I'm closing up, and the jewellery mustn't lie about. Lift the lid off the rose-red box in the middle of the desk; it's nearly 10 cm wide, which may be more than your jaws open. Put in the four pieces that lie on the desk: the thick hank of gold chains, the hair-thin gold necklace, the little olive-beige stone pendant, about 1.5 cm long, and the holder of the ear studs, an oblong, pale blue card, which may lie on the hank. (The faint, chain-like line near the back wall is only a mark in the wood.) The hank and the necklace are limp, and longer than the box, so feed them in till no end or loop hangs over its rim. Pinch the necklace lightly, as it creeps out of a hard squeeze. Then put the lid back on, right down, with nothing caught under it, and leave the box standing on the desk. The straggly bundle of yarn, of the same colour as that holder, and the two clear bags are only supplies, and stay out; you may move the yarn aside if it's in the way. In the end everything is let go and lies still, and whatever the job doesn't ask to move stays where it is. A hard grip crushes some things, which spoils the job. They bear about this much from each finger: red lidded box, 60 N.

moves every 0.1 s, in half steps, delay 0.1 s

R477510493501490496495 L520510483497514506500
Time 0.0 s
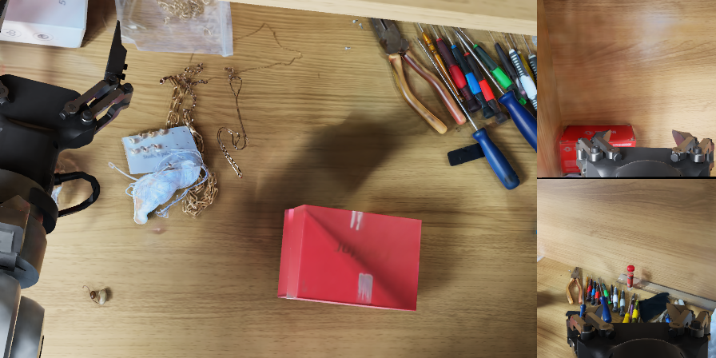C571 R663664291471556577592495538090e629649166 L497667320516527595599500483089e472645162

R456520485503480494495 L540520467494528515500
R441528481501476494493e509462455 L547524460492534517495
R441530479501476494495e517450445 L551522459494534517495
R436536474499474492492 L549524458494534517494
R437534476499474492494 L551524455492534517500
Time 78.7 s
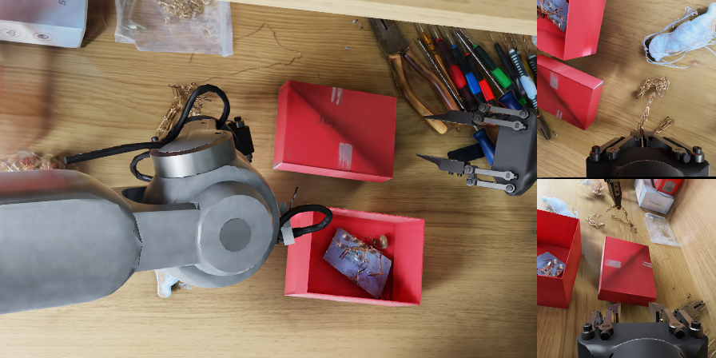C571 R594706308432568529508468594042e657647195 L534706306516588545407529477004e436627257

hold
hold
hold
hold
hold
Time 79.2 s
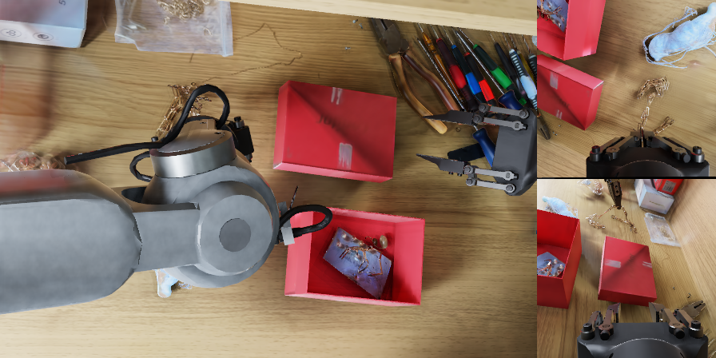C571 R594706308432568529508468594042e657647195 L534706306516588545407529477004e436626257

hold
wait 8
L504468498495498489500
L507438495487494475500
L519410494486492467500
L531404486486492465500
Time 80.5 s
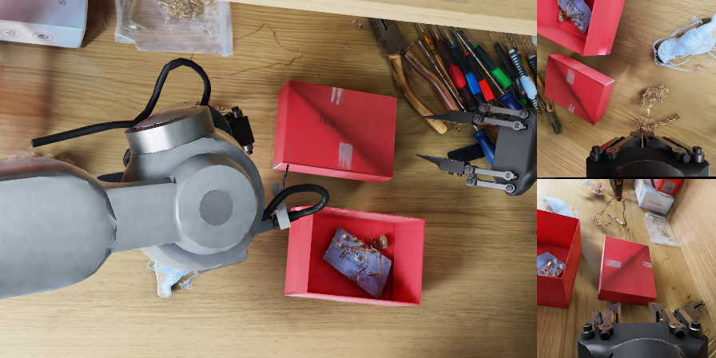C571 R594706308432568529508468594042e657647195 L535699305525588539412538471004e432623254

L541402477486492465500
L545402472486492467500
L547404470486492465500
L545408472486492465500e485498474
L543414471484490468500e489504473
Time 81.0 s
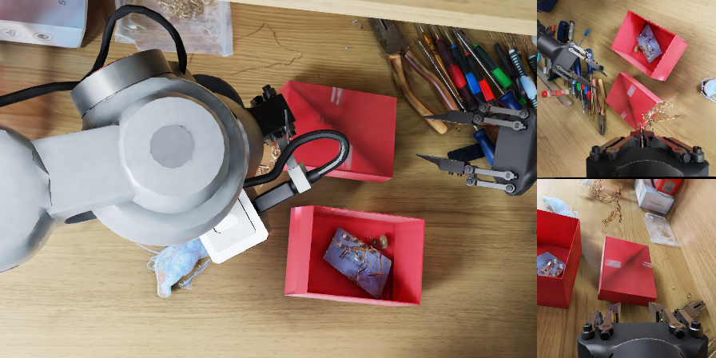C571 R594706308432568529508468594042e657647195 L546675297550582529430558458004e425617249

L546414468484490466500
L550426466486492465500
L552438461486492467500
L549460460485496480500
L546474462487498492500
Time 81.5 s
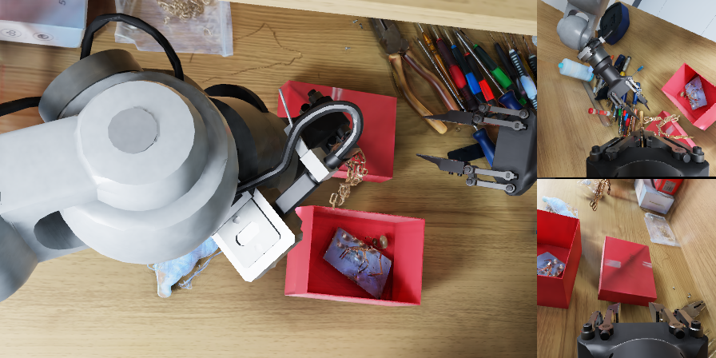C571 R594706308432568529508468594042e657647195 L559656288570568522452568444004e424618245

L550484462489500495500
L551488459491502495500
L551496459490502497500
L552500461490500497500e553552524
L548512464490500497500e554554514
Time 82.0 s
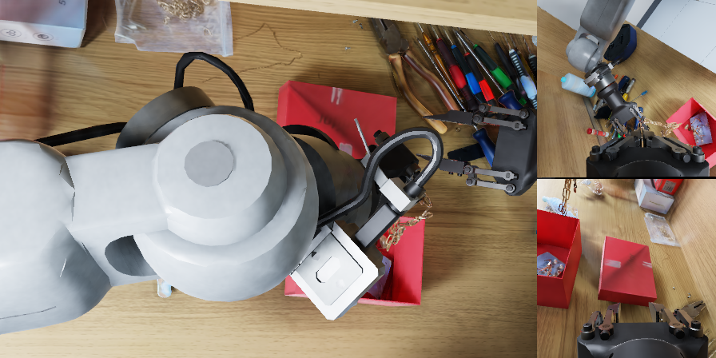C571 R594706308432568529508468594042e657647195 L571652279573567516455564438004e434627252

L544522462486500498500
L526542479485498506500
L513558490485498512500
L504570500486496514500e529532492
L500576500486496514500e528536482
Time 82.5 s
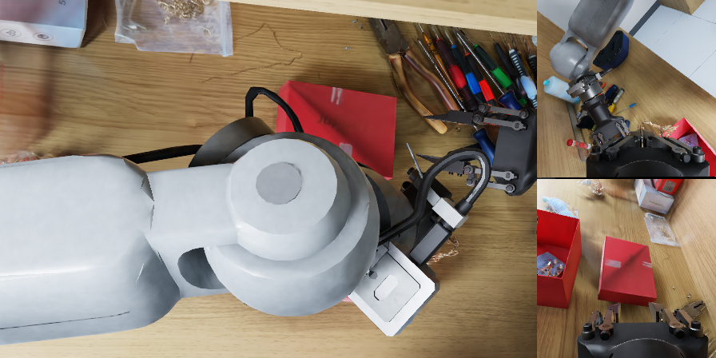C571 R594706308432568529508468594042e657647195 L578661273570571509454555430004e444636255

L500554500487496510500
L498554500489496509500
L498568500485496512500
L498558498487498510500e522528481
L498560498487498510500e526532479
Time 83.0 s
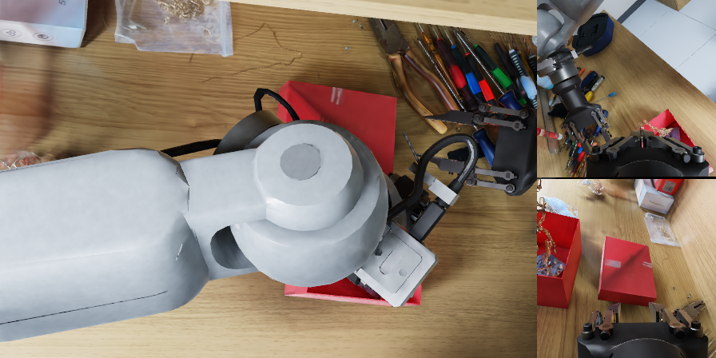C571 R594706308432568529508468594042e657647195 L578676273563578503451542424004e449642254

L500568498485496512500
L498556502489496509500
L498556500489496509500
L500570498485496512500e531524488
L500556496487498512500e527524487
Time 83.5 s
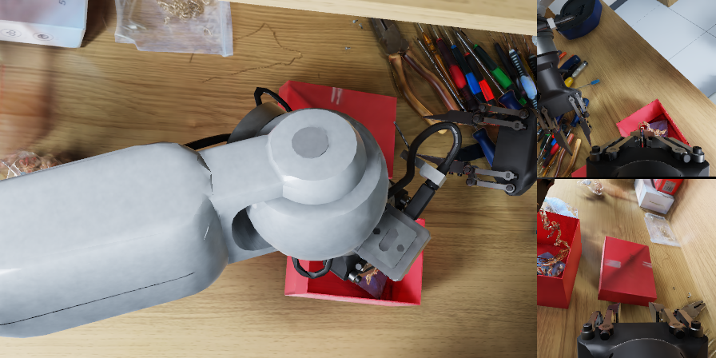C571 R594706308432568529508468594042e657647195 L578690273557582496450530419004e454646251

L498546498495498507500
L500546500498498502500
L498536496
L498532496
L500532498
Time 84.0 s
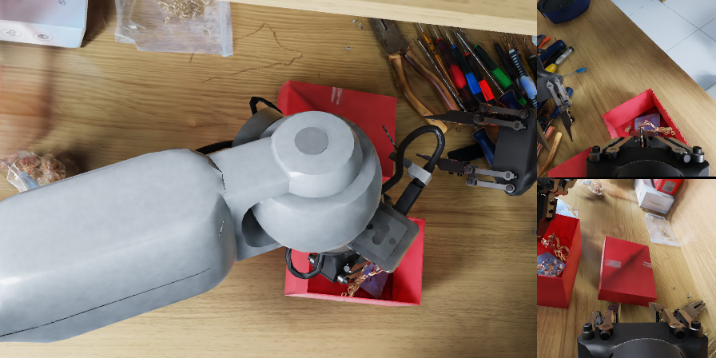C571 R594706308432568529508468594042e657647195 L578700273553584493450525417004e457650248

L498536496e509516475
L498524498e511516476
L500518498498500500515
L500518500498500500515
L500520498498500500512
